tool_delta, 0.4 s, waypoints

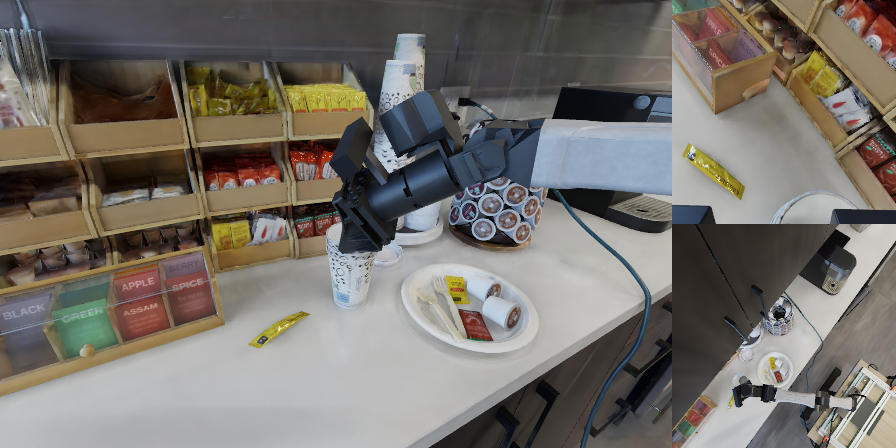R 24 261 431, -74 58 36, 24 -27 93, 22. Camera 405, 1 47 88, 100 -2 0

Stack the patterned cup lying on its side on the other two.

R517500473500501501502
